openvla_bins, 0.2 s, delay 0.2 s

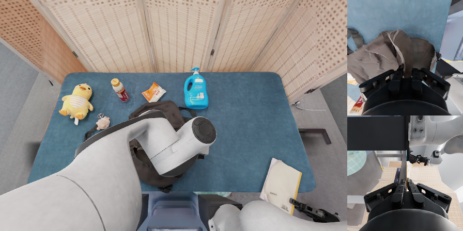R 546 396 654, -86 -46 23, -3 -41 -91, 5. L -2 153 641, -23 36 90, -10 91 -39, 8. Camera 767, -1 -40 -92

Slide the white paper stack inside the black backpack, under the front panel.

128 121 114 126 131 127 1 128 123 125 120 130 127 0
